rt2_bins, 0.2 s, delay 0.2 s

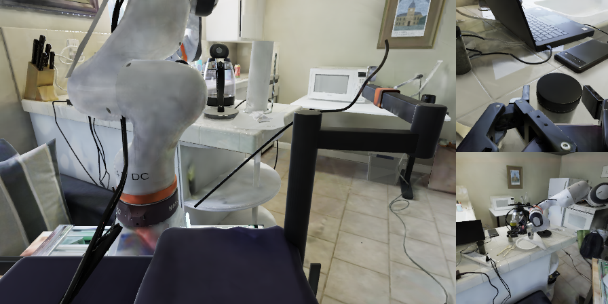R 797 141 67, 86 38 -34, 41 -91 0, 65. Camera -473 -164 239, 94 1 -35, 1 -100 0

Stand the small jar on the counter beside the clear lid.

0 109 119 142 128 128 128 67
